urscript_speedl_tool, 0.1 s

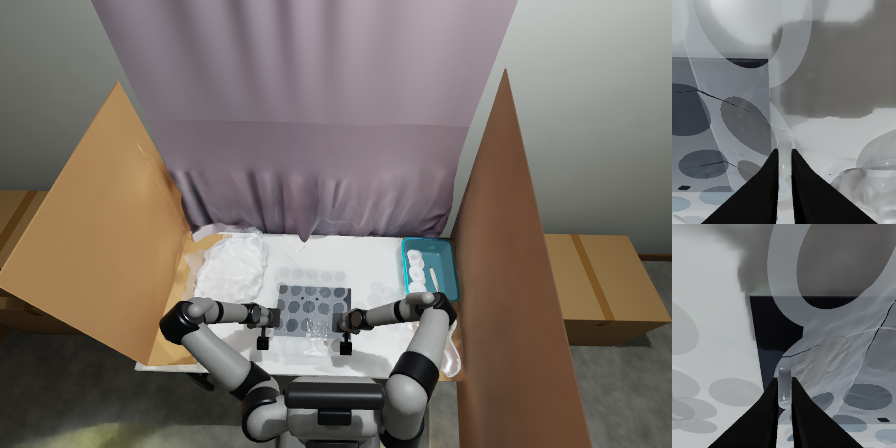R 66 1338 444, 1 97 26, -100 0 3, 8. L -223 1334 460, 1 96 27, -100 0 3, 8. Camera 1387, 2 83 56, 100 -2 0

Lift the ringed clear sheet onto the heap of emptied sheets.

speedl(in_tool([-0.106, 0.029, -0.213, -0.03, 0.03, -0.02]), a=5) # right
rq_move(255) # right
speedl(in_tool([-0.085, -0.013, -0.213, -0.01, 0.00, -0.04]), a=5) # left
rq_move(255) # left
